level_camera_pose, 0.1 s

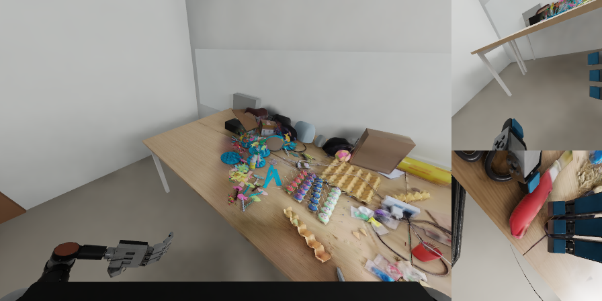R 506 712 40, 2 99 -17, -90 9 43, 31, tips -100 -64 137, -97 -108 134, -72 -125 130, -45 -140 127. L -432 822 333, -28 37 88, 96 5 28, 144, tips -104 36 147, -157 205 127, -127 221 126, -95 235 127. Base. Camera 729, 0 58 81, 100 0 0
R626678260502599483410509543031t500500500i500500500m500500500r500500500 L392705333472537588596505528144t500500500i500500500m500500500r500500500 B500500500

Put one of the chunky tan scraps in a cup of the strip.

R626678260502599483410510543034m499499501r499499501 L392706333
